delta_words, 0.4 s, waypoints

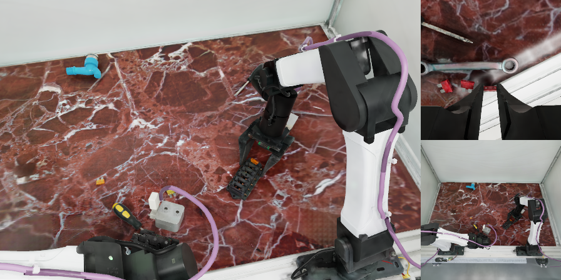R 103 714 412, -19 93 -30, -84 0 54, 53. L -102 691 163, 16 85 50, 95 0 -30, 18. Camera 724, 0 83 56, 100 0 0

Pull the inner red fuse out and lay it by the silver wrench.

R right 14 down 25 away 11 tipaway 3 ccw 1 tipright 4 close 41 L left 3 down 1 tipaway 0 close 18
